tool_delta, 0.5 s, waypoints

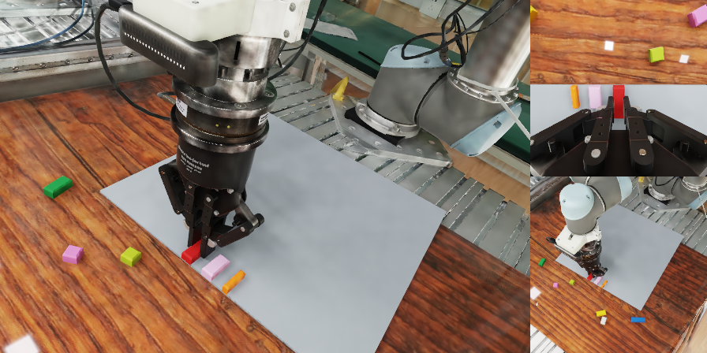R 0 348 307, 0 100 0, -81 0 59, 15. Camera 370, 13 60 79, 98 -21 0

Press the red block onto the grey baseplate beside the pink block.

R502500500500500500485
